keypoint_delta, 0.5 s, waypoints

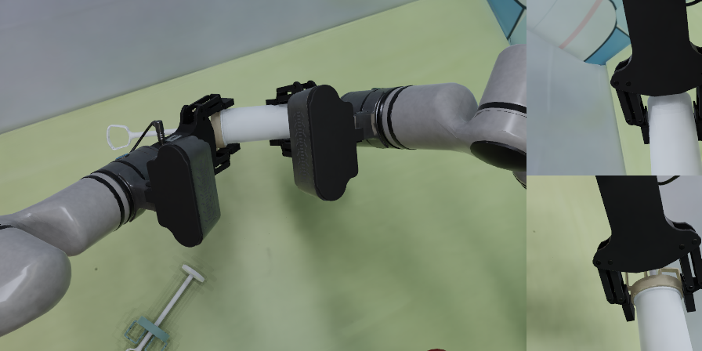R 20 669 254, -52 80 29, -10 -39 92, 42. L -47 673 248, 49 64 59, 11 62 -78, 51. Camera 894, 0 96 27, 100 0 0

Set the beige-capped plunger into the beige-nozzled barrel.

R507496540494485429511542407 L505519496504464543515469500
